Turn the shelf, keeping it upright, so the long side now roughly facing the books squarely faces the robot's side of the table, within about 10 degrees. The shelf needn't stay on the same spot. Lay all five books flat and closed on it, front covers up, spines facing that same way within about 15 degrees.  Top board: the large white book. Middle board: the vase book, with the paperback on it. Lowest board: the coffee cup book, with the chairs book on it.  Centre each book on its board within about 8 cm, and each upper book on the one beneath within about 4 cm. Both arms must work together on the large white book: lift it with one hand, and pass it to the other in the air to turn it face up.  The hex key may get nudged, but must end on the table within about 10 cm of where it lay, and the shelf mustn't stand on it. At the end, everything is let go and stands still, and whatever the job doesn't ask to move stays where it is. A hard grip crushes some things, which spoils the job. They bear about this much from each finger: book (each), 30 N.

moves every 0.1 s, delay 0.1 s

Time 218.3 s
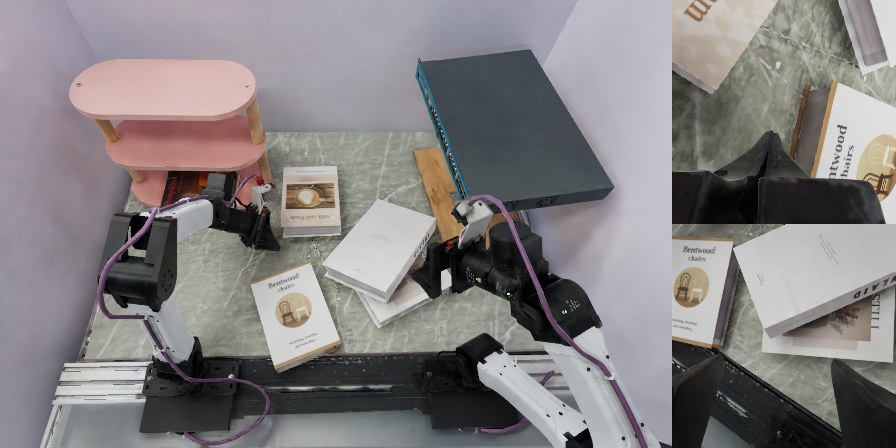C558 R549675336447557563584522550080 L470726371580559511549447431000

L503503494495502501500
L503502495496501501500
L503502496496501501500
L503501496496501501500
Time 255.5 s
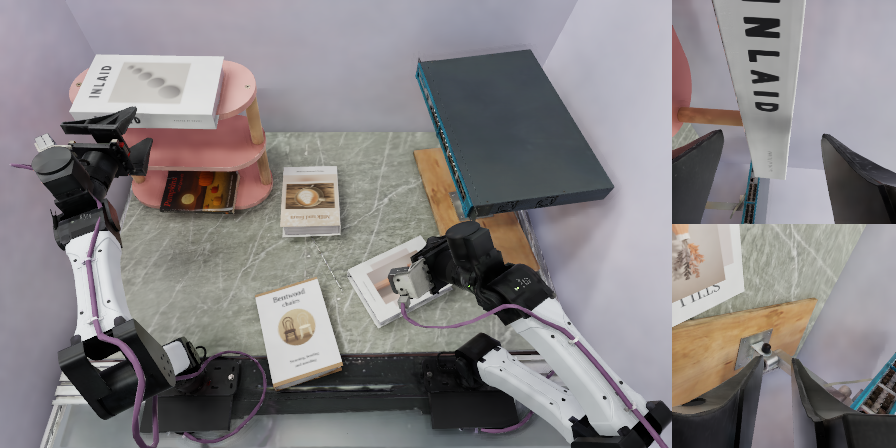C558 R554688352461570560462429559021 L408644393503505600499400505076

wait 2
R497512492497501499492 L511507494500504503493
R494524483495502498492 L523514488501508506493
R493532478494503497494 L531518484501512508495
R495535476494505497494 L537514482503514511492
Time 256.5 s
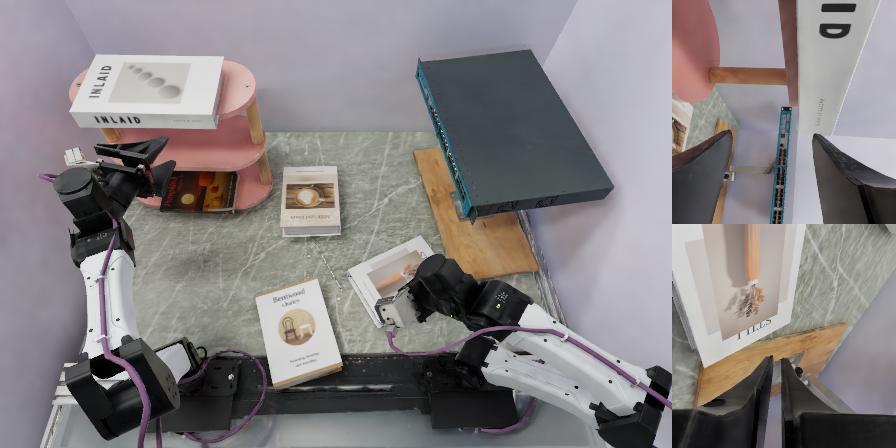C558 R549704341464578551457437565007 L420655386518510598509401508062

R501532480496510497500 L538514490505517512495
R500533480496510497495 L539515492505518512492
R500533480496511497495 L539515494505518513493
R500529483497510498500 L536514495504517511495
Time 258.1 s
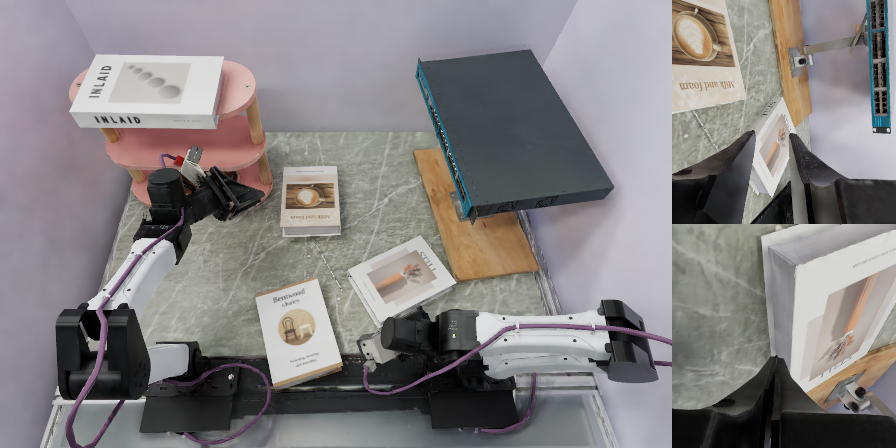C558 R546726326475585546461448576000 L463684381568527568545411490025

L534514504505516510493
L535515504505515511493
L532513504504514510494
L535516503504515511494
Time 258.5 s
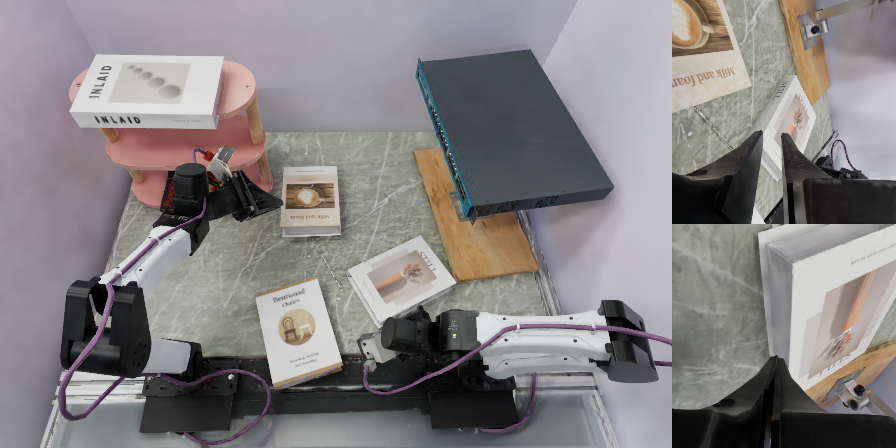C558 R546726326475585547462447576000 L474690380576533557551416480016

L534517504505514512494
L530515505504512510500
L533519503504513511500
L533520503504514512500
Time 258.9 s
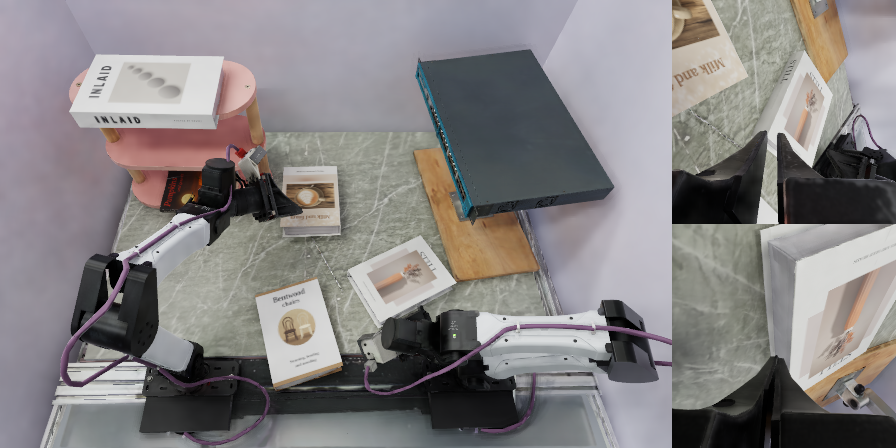C558 R547726326476585547461447576000 L485696380580539545555422470010

L531517504504512511500
L534520502504513511500
L534522501504514511500
L531520502503513511500
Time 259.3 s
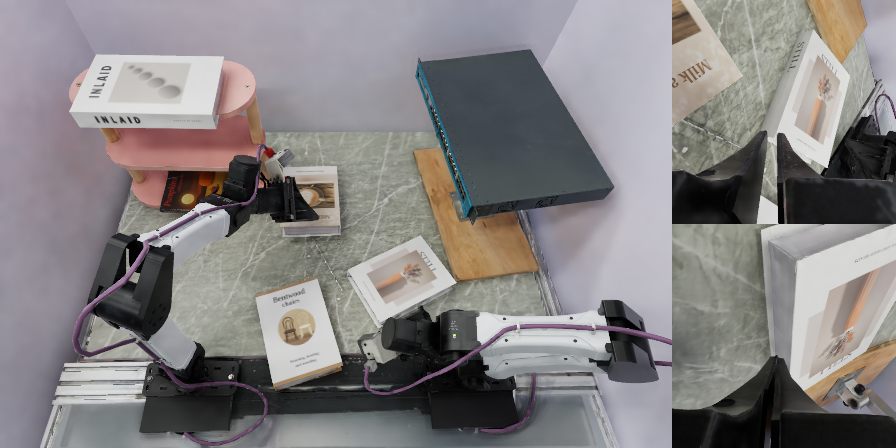C558 R547726326476585547461447576000 L494702379582546535557429460010

L534522501503514511500
L535523499503514512500
L532521500504512511500
L534524498503513512500
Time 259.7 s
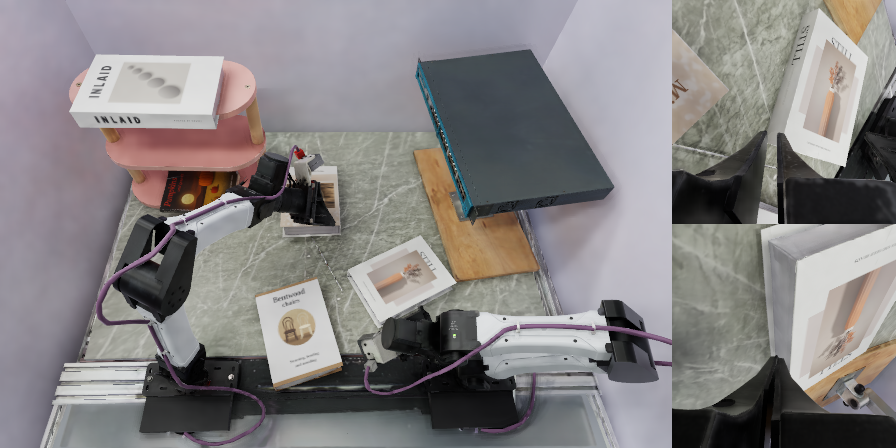C558 R547726326476585547461447576000 L505708379581553524557436449010

L534525498503514512500
L532522500503513511500
L533524498503513511500
L529524496503512511500
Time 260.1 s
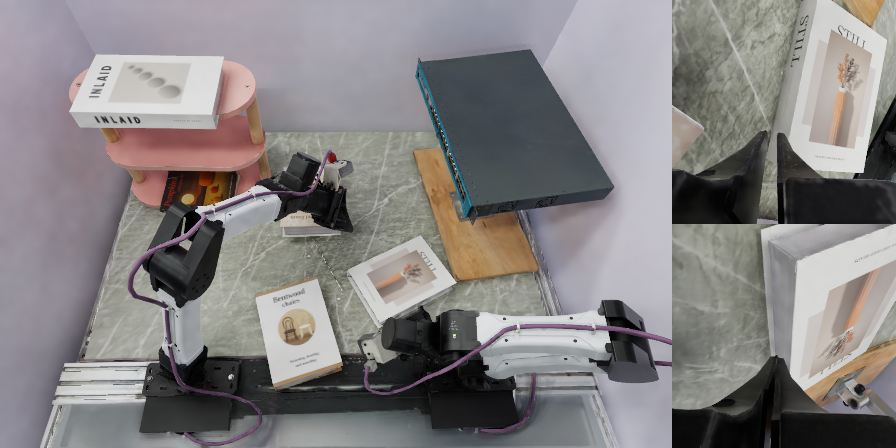C558 R547726326476585547461447576000 L516714379579560515555443439010

L527522497503511510500
L522519498502509509500
L517516497502508508500
L514514498501507507500
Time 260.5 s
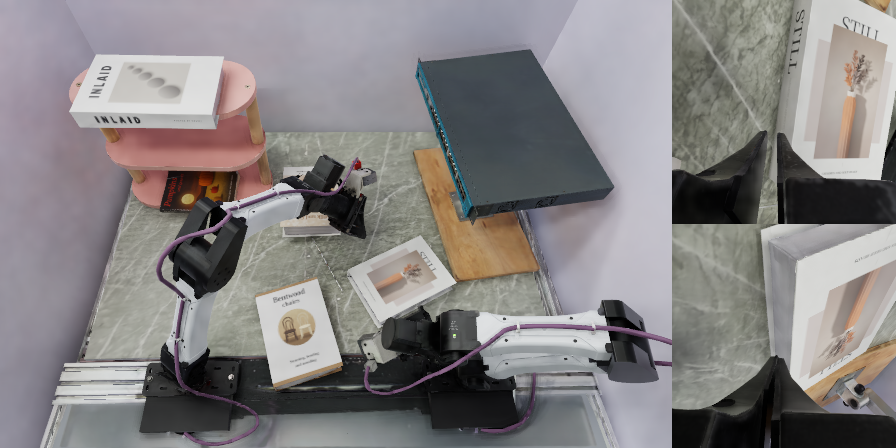C558 R547726326476585547461447576000 L524720378575566508552449431010

L513512498501506506500
L512511497501505505500
L510511497500504505500
L510510497500504504500
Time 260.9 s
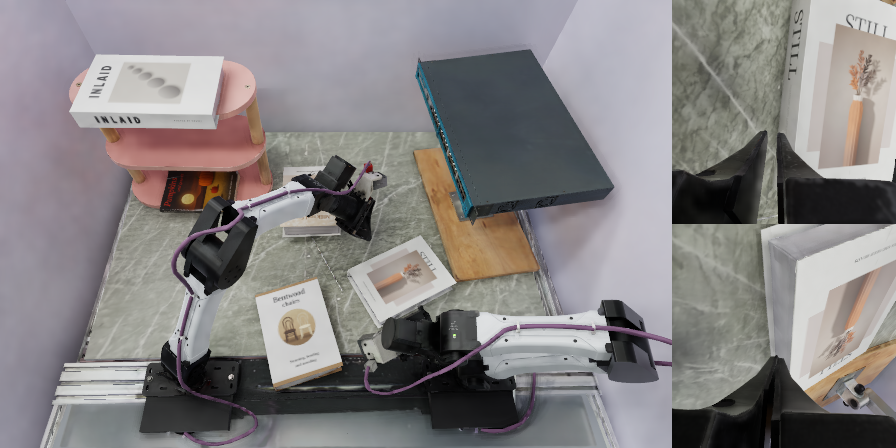C558 R547726326476585547461447576000 L527723378572569505550453427010

L511509498500503504500
L511509498500503504500
L508507497500503503500
L506506498500502503500
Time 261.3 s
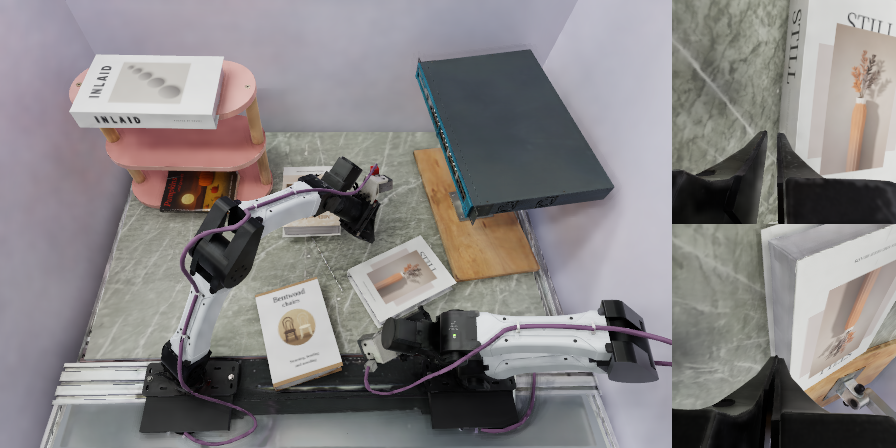C558 R547726326476585547461447576000 L529724377571571503549455425010

L504504498
L504504499
L504503499
L504503499
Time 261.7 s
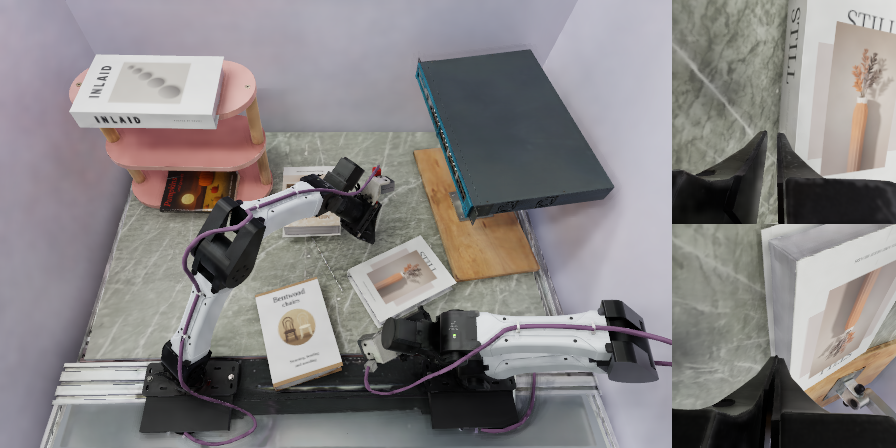C558 R547726326476585547461448576000 L530725377570571503548455425010

L504503499
L502503499
hold
hold
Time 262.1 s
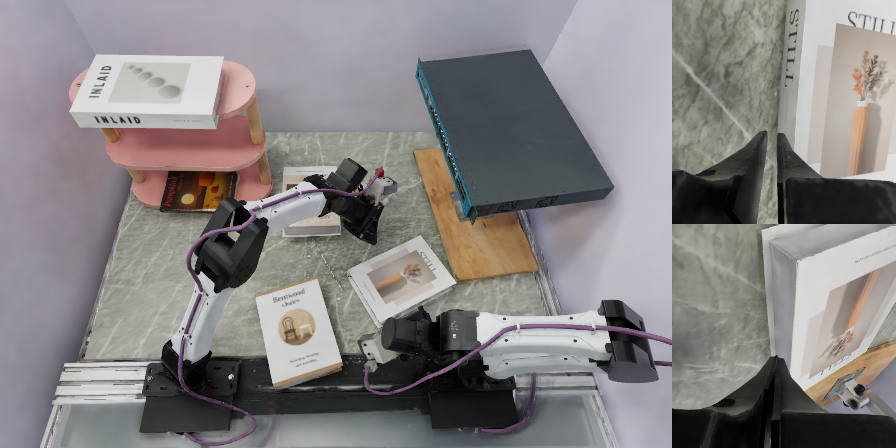C558 R547726326476585547461448576000 L531726377569572502548456424010

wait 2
R499509501 L501511498
R499519503 L502523496
R497525506 L505528490
R493525509 L507532483
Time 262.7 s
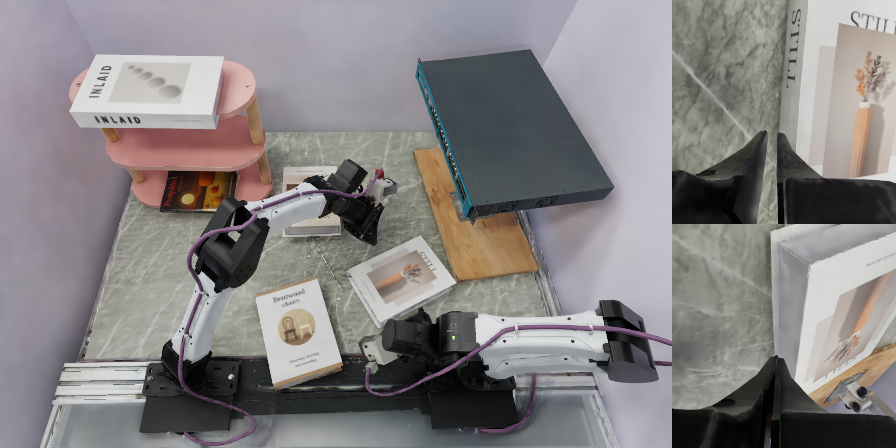C558 R548729326477586546460448575000 L531728376569572502548456424010

R487515514 L511522479
R482506518501501504500 L515511478
R478499501501500505500 L508503472496499494500
R477497481501499504500 L498500465490499491500
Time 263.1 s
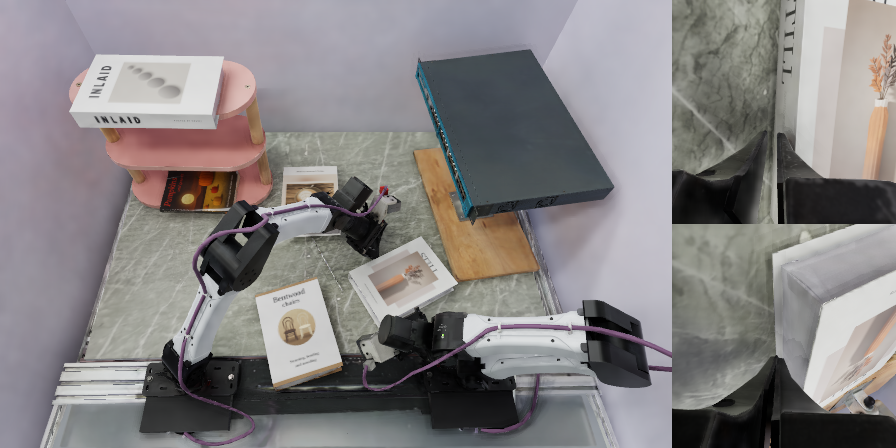C558 R548735328480587546459450577000 L533736370567574500548457424009

R478494480501499505500 L495495469490499491500
R480491475502504506500 L496486463487501488500
R486491474502509506500 L495486459484502486500
R489491480503508504500 L495487463485502488500
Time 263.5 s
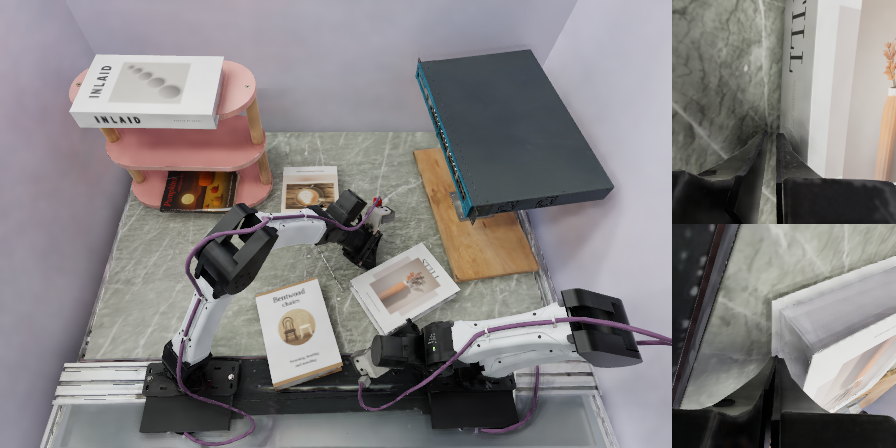C558 R543737320476587542454452574000 L531739362571570496547449428009

R488491477503509505500 L492487458482503487500
R490491477503511505500 L490487456481503486500
R490491481504509504500 L490487461483503488500
R491491487504508504500 L492487468481503487500
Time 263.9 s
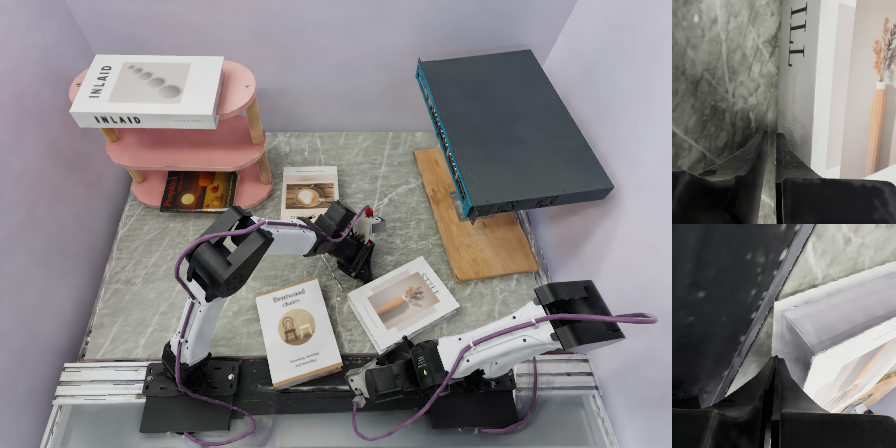C558 R540737310477588542453452574000 L528739353578562488541436435008

R496492496503509504500 L496488472477505486500
R499493498503508504500 L497482473479506487508
R500493497503506503500 L498478474482507490508
R500494498503505502500 L499476473483507492514
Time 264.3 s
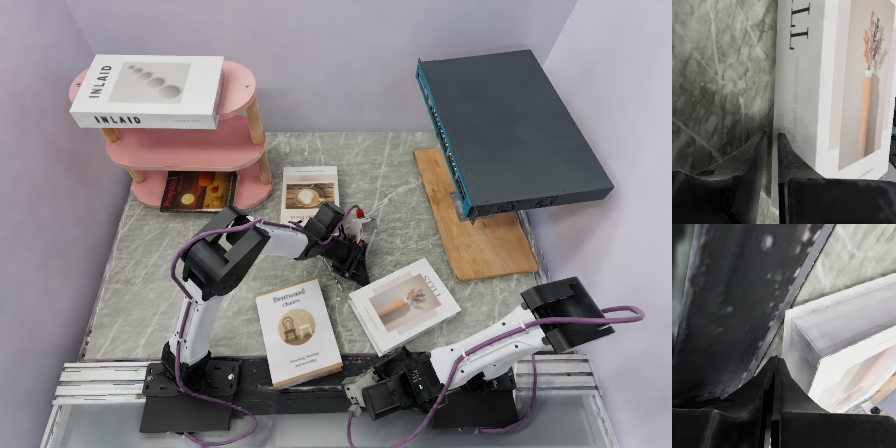C558 R539736307476587543457451576000 L527737352583553484536427442013

R500494499504504502500 L500474470482507492509
R499494500504504502500 L502471468479507490515
R499495499504504502500 L503469468478507488510
R499495500503504502500 L503470473479505488515
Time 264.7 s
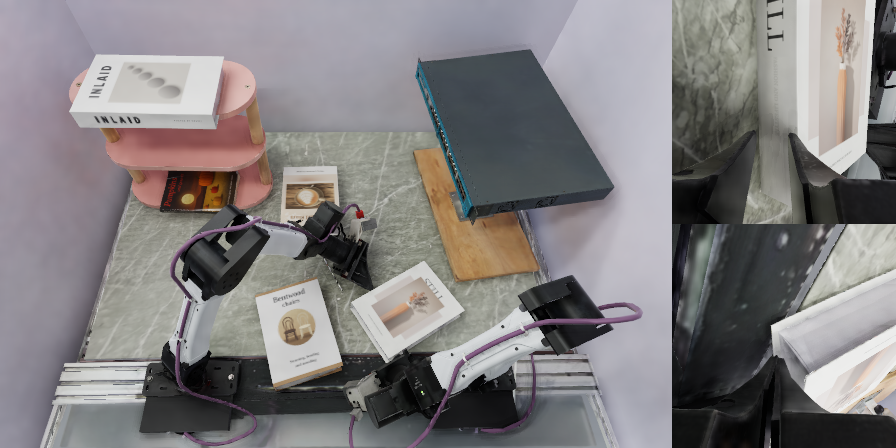C558 R540737305476587543458451576000 L528733349585547477531419450029

R499496500504504502500 L503470472479505487510
R499496500504503502500 L504469471478505487511
R500496500504503502500 L504470468478506487505
R500497501504503502500 L506469468479506487500
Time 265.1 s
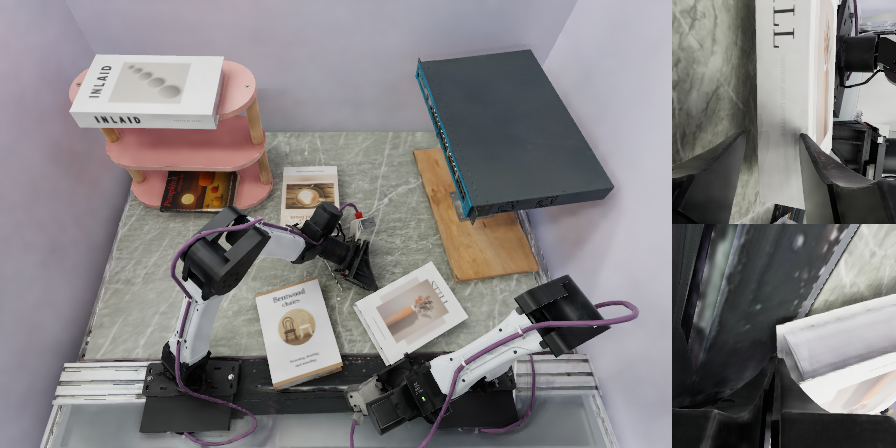C558 R540737303476587543458451576000 L529728345589536472524410463044

R500498501504504502500 L507469468480506487500
R501499501504504501500 L508471467481506487500
R501500501504504501500 L507474467481506488500
R500499502504503502500 L504480472485506491500
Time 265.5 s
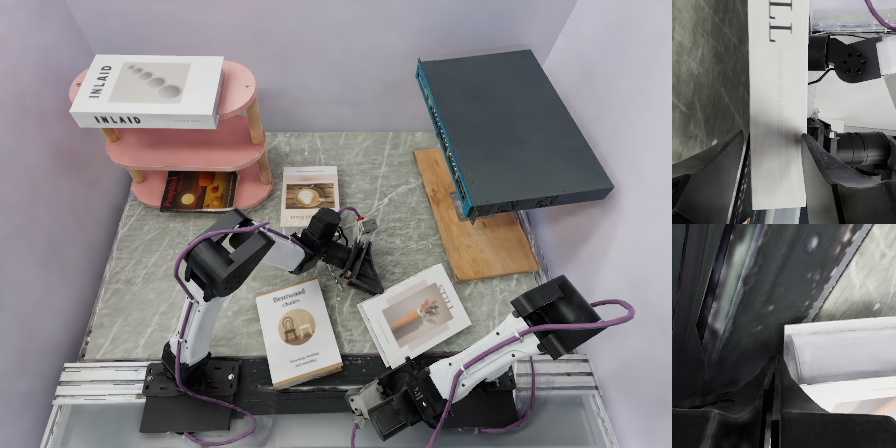C558 R541738302477587543458451577000 L533721340592521467514403478045

R499498504504503502500 L499480479490506494507
R498497505504502502500 L495480485494506496507
R498497506504502502500 L493481489496505498505
R498497506504502502500 L492481493498504498500
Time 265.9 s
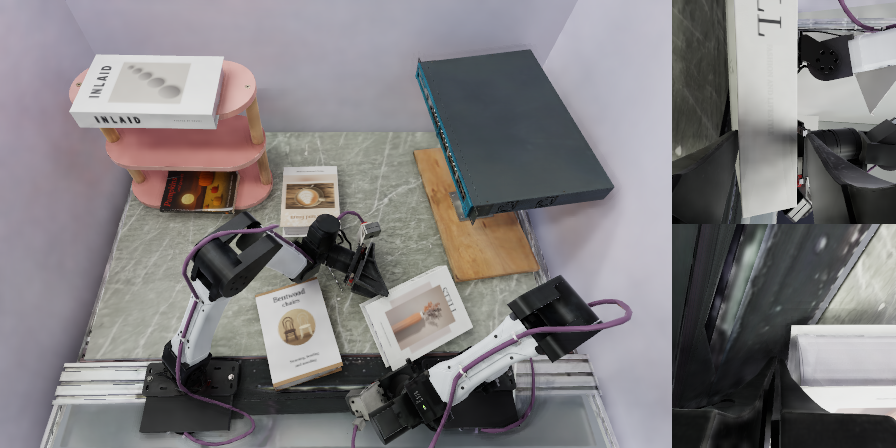C558 R541739301477587543459451577000 L534718337592513464509401487052

R499497506504502501500 L493481494499504498500
R499497506504502501500 L494479492499504498512
R499497505503502501500 L496477491499503497512
R499497503 L496477492500503497509
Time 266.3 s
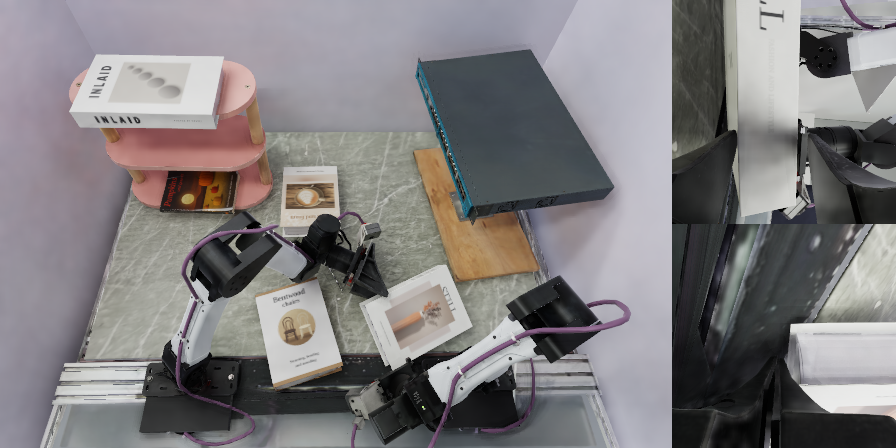C558 R541738302477586545459449576000 L534718336592513463510401489059

R499497501 L497477490500503497513
R499498500 L498477488501503497512
L498479488500503497509
L497481489500503497500
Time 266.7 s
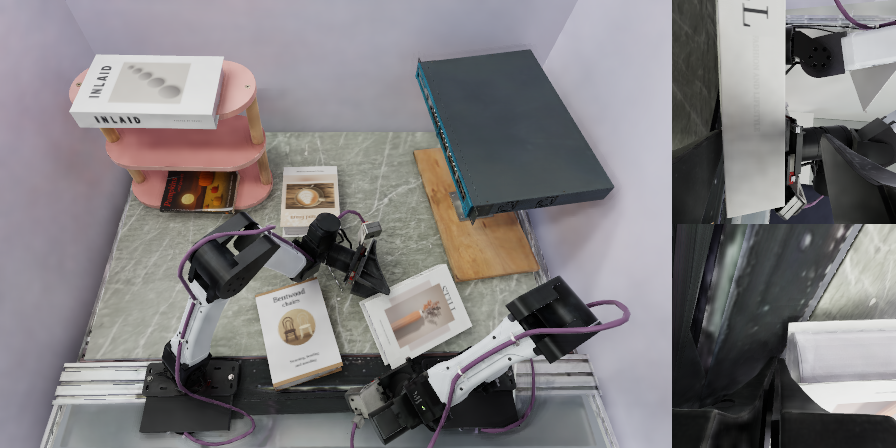C558 R541738302476585546461448576000 L534715336592513463509401489075

L496484491500502498500
L496485493
L496485493500502498500
L496485493
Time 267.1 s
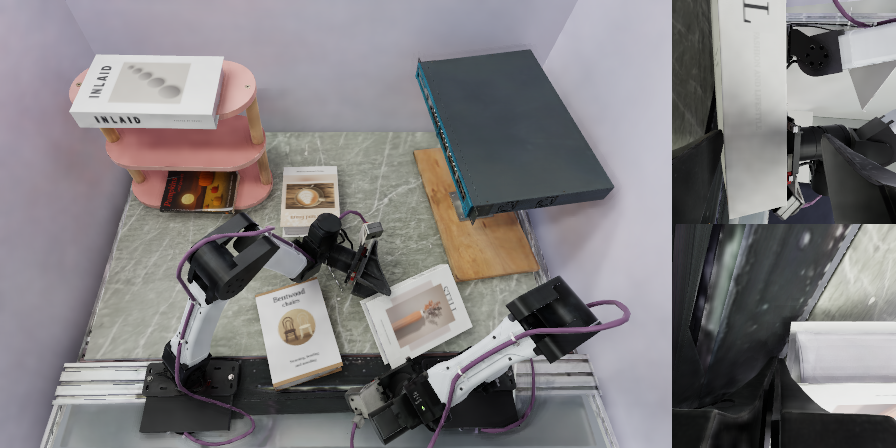C558 R541738302476585547460448576000 L534715335592512462509401489076

L496486493
L497491495
L498497496
L499501498
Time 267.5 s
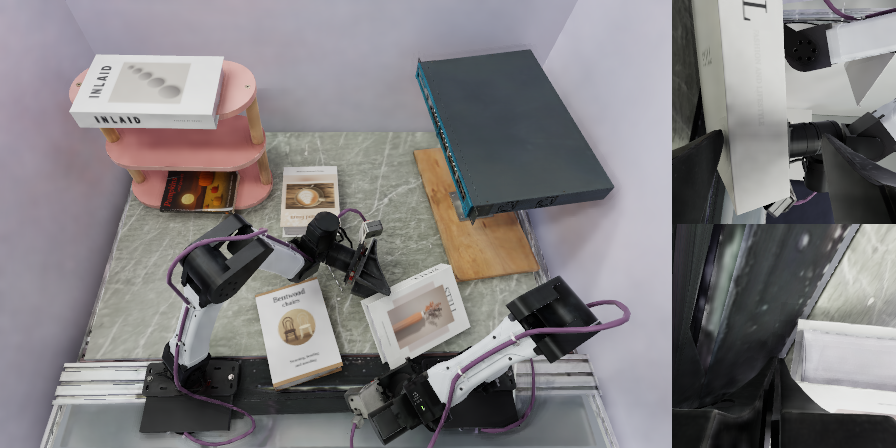C558 R541738302476585547461448576000 L534711333592511461507401488076

L499502499
L499502500
hold
hold
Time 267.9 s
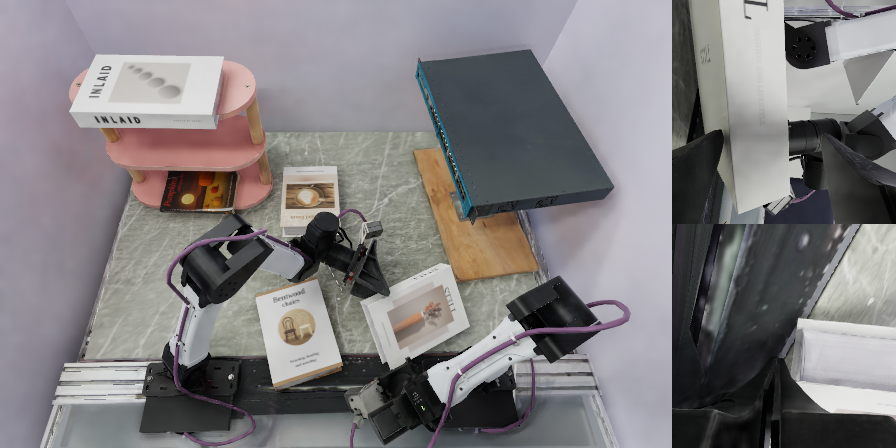C558 R541738302476585547461448576000 L533711333591511461507401489076

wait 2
L500502501
L500502501
L500502501
L504505494508500503500
L507509487516501507500
L508514487522501511500
L508512491526500512500
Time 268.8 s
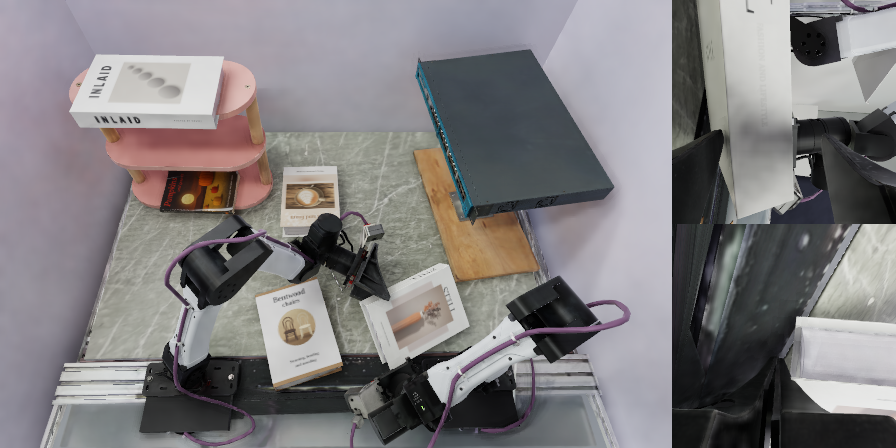C558 R541738302476585546461448576000 L534713330590516460510402484076

L506515501525499511492
L502521507522497510492
L500520508516497509484
L500514508512498507484
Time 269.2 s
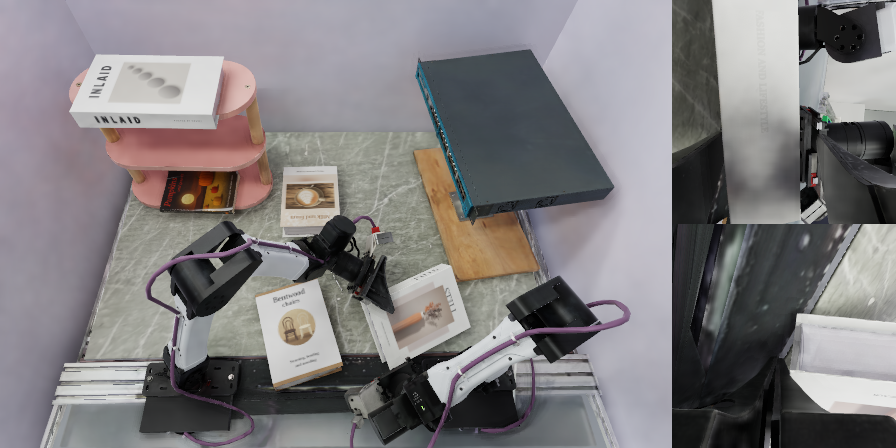C558 R541738302476585546461448576000 L535717328588531463518408465067

L501506507510499504484
L503500506509499502484
R502485497500501501506 L504498506508499501484
R503471495499502502506 L504497505507499501484
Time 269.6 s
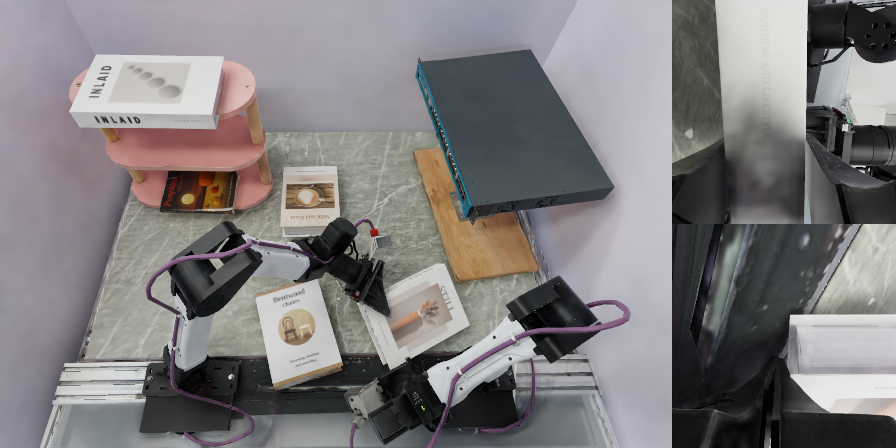C558 R541738302476585546460448576000 L534721329586538466523411460045

R504463494499502502506 L504495505507500501484
R504468501499507506508 L501481509506499501484
R505478510499512508508 L497466513506499500484
R506488514500512507506 L497462514506499500492
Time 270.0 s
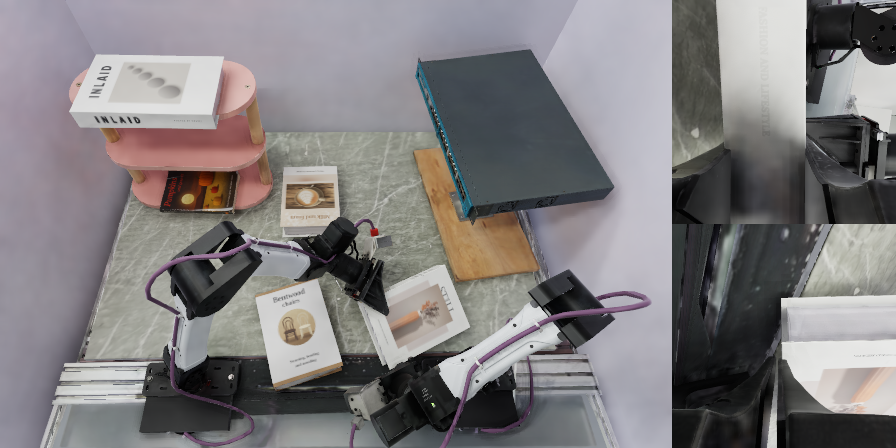C558 R540729299473587542465451580005 L534721329585540466525412459039

R503492514499513508507 L488460522506495500492
R501494512499513509506 L478465528505491501492
R500497511497514510505 L469466531503488502490
R501498508498511508500 L476474524504491502490
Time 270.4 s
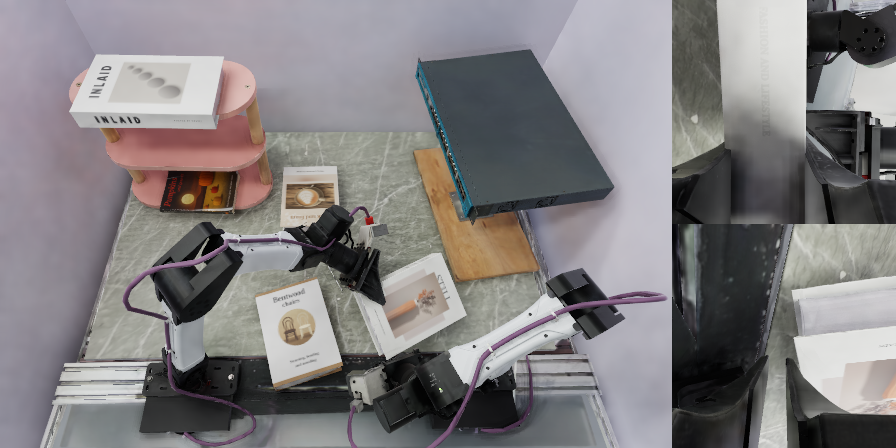C558 R540726303471586543478451584013 L530713334586542472528414457039

R501499509498511509507 L472484520503490504490
R500500509498511509506 L467493519502489506490
R500501511497513510505 L459494522501486508490
R499501509498511509500 L465492522502487506490
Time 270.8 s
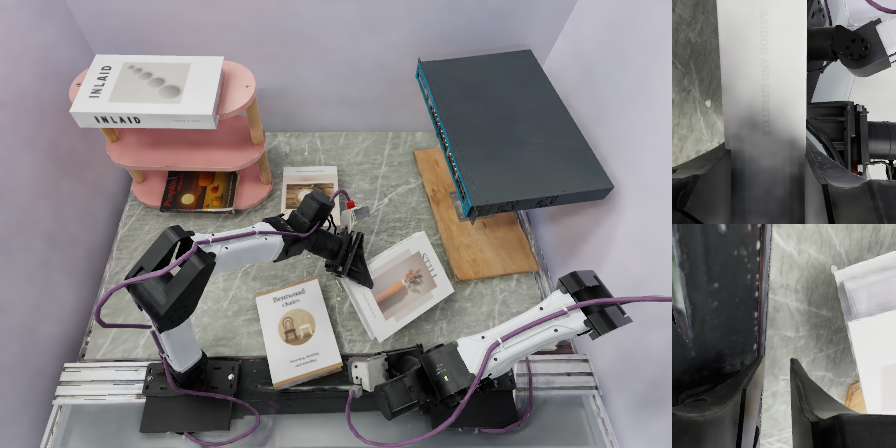C558 R540724305469585542491453588019 L522707340588544481534415460039

R498501508498511510506 L465490522503487505490
R497501507497511510506 L463491518503487505490
R497500509497513512505 L457493518502486506490
R497500508497511510500 L463493516502488506490
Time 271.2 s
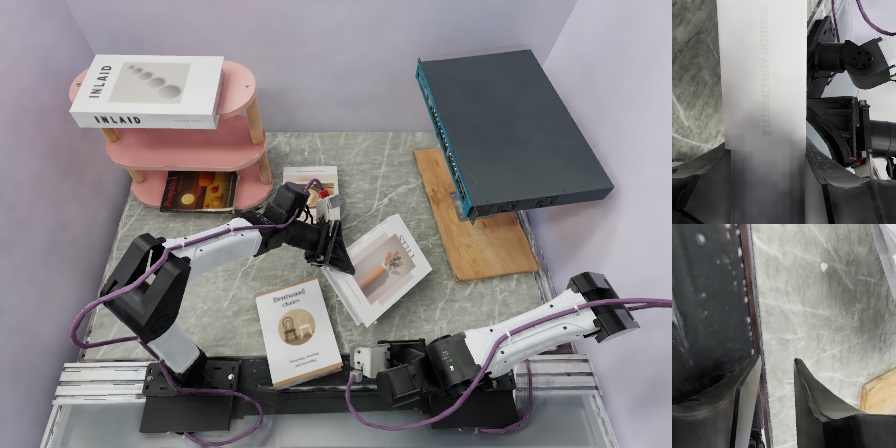C558 R539724307466584543504456590025 L512704346588547493542416465039

R497501507497511510507 L463491517502487505490
R496501507497512510507 L462492514502487505490
R496501508496513511505 L456491513501486505490
R496502506496511510500 L462492512501488504490
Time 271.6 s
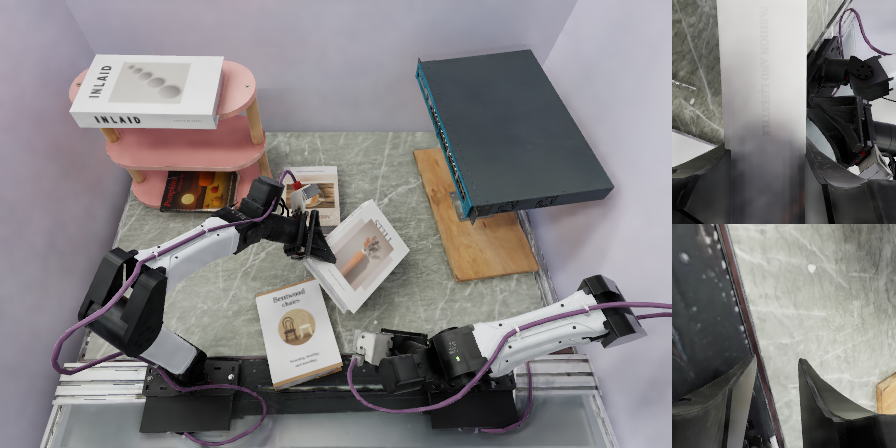C558 R539722309463582544517459590032 L501701351587550505549418470039

R496501506496511511506 L463489512502487502490
R495502505495511511506 L462490509501487502490
R495501506494512512505 L457488510501485501490
R495502504495510510500 L466488509501488501490
